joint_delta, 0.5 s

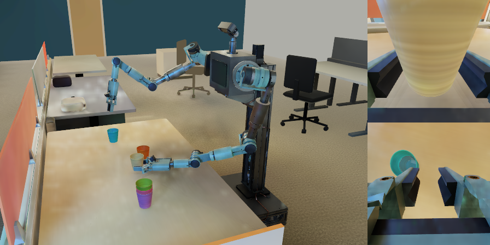R joints 148 -69 -68 -65 17 116 -22, 736 -432 204, 22 17 -96, 29 -95 -10, 25. L joints 78 114 -85 -63 5 -11 6, 679 131 40, 89 -44 -10, -44 -90 1, 63. Torso joints 610. Base. Head 0 51. Camera 972 1741 884, -32 -88 -34, -94 34 0

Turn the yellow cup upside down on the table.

R500500500500500500500502 L516483541415327553257496 B500500500
